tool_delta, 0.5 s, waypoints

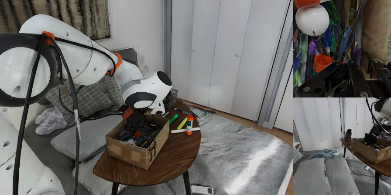R -112 509 703, -48 82 32, -71 -57 40, 18. Camera 590, -2 45 89, 100 5 0

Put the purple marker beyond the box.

R497502517500500500501
